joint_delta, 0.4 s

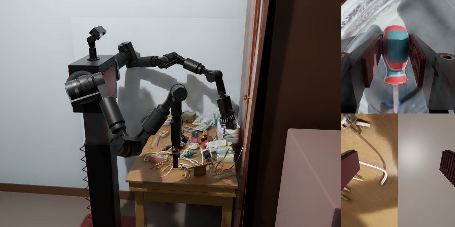R joints -70 61 126 -112 44 142 16, 443 -436 113, 1 0 -100, -1 -100 0, 86. L joints -19 96 -97 26 -12 56 6, 735 107 52, 27 -19 -94, -57 -82 0, 31. Camera 551 -1776 847, -10 93 -34, 99 10 0

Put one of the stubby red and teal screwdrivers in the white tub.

L529501483474522495495469
